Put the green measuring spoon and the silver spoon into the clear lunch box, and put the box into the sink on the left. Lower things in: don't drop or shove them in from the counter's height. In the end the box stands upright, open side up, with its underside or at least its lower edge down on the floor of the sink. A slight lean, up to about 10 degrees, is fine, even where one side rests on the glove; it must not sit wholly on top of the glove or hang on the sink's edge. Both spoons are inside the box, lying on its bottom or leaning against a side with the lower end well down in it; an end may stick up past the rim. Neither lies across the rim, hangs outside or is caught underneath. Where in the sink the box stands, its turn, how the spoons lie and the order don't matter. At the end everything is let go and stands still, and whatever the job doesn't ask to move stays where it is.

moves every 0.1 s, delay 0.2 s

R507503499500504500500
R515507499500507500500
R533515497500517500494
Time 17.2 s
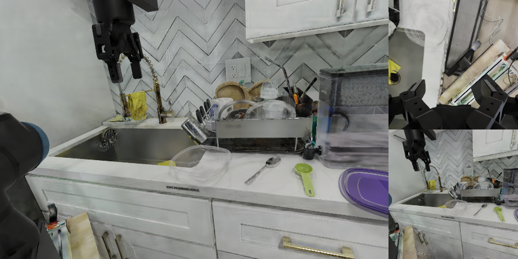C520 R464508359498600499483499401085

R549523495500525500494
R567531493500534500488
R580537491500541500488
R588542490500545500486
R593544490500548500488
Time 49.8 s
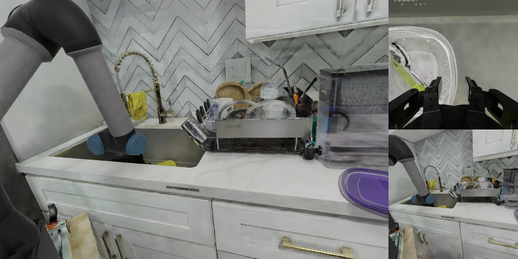C520 R427623437511599496406512531037

R501391497
R501392496
R502393496
R502404496
R503414497
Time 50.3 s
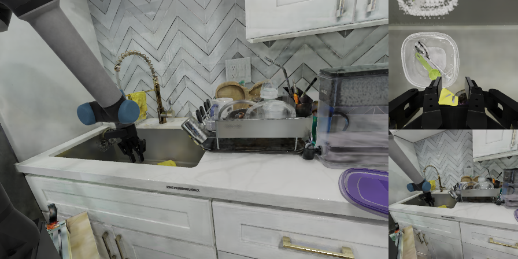C520 R427593437511599496406512531037

R503432498
R503447498
R503464499
R503477499
R503487499
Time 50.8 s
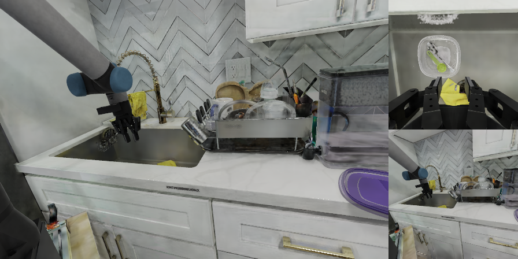C520 R427570436511599495406512531037

R503492499
R503495499
R503496500
R502498500
hold
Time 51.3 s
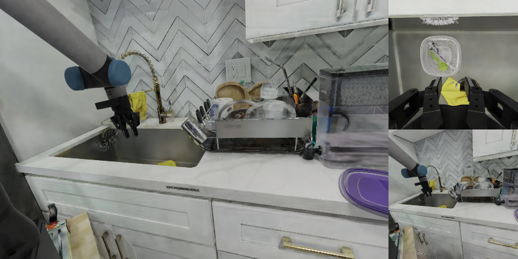C520 R427566436511599496406512531037

hold
hold
hold
hold
hold
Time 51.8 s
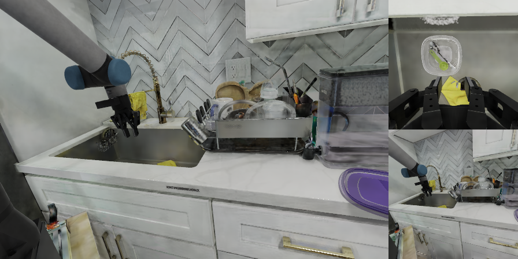C520 R428565436511599496406512531037

hold
hold
hold
hold
hold
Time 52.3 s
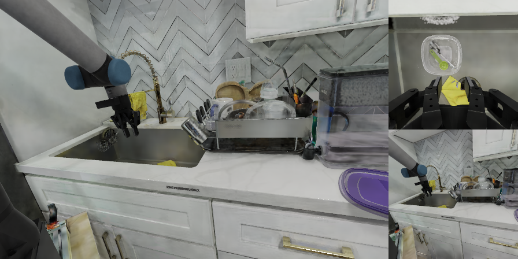C520 R428565436511599496406512531036

hold
hold
hold
hold
hold
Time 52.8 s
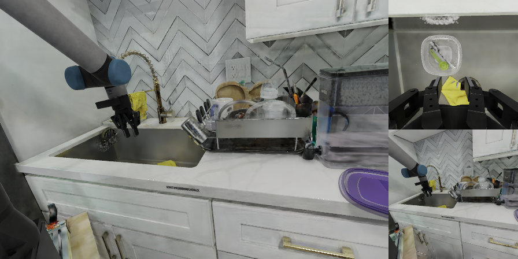C520 R428565436511599496406512531036

done
